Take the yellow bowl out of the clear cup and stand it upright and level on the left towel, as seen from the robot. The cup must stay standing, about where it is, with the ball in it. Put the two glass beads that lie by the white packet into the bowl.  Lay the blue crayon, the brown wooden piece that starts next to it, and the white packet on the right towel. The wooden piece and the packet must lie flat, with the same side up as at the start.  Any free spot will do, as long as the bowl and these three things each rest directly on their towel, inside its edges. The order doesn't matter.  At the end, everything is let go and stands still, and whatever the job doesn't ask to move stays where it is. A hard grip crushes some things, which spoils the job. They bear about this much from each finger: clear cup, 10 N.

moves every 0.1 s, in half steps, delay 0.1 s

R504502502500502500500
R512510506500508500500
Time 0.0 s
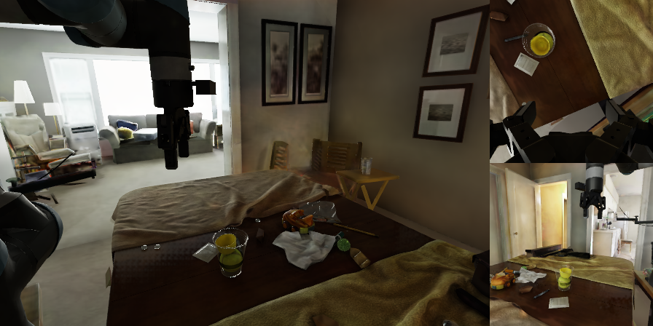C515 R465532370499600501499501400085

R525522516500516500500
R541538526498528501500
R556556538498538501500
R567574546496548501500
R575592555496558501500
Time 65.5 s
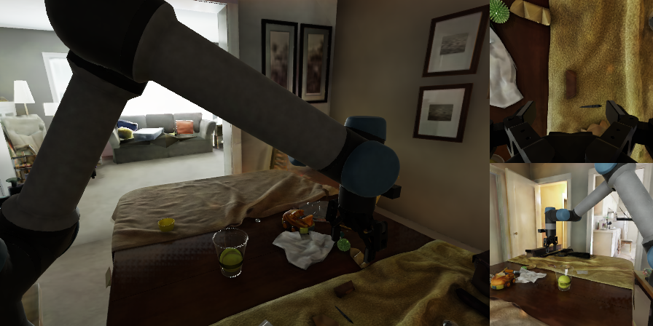C515 R561587371500600500544500410085

R500504500
hold
hold
hold
hold
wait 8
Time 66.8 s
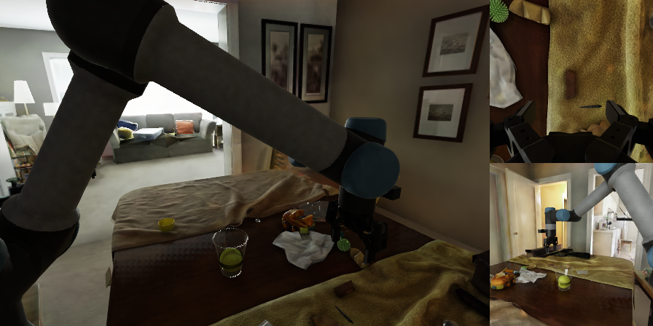C515 R561587371500600500544500410085

hold
hold
hold
hold
hold
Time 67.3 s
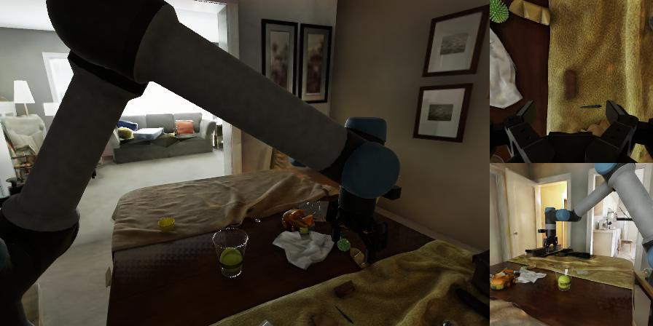C515 R561587371500600500544500410085

hold
hold
hold
hold
hold
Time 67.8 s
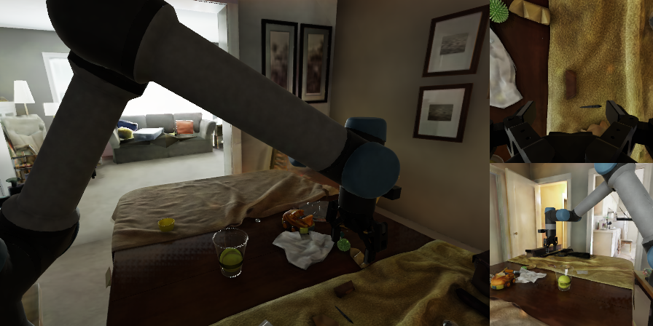C515 R561587371500600500544500410085

done
